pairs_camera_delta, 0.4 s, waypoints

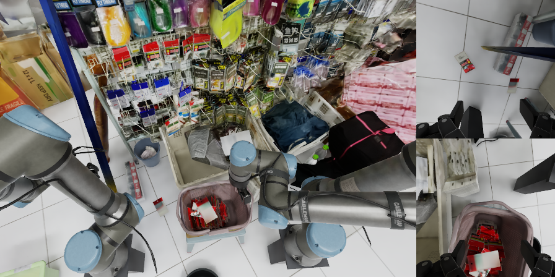R 126 213 901, 10 56 82, 34 76 -56, 88. L -578 220 1086, 21 59 78, 76 -60 25, 88. Camera 1380, 0 -55 -84

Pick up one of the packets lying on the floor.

R: position x=-38 y=+49 z=+15 rotation rx=+3.8 ry=+5.4 rz=+7.9 | L: position x=-23 y=+93 z=+96 rotation rx=-2.2 ry=-9.2 rz=-8.2
